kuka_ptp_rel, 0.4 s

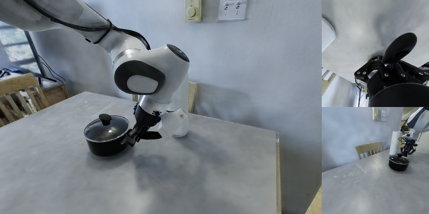R joints -10 45 -13 -90 38 113 -133, 617 -126 61, -8 48 -87, -100 -2 9, 28. Camera 270 -463 434, 75 47 -46, 50 -87 -7

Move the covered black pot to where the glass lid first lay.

PTP_REL {A1 2.22, A2 -7.82, A3 -1.16, A4 -8.05, A5 1.62, A6 1.91, A7 3.76}
GRIP(0.4)
